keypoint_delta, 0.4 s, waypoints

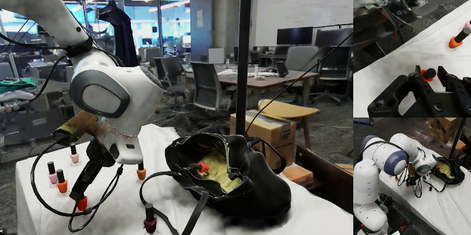R -257 352 527, -59 80 2, 5 1 100, 38. Camera 421, -1 31 95, 100 4 0

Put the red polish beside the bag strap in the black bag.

R502503502500499505500498496
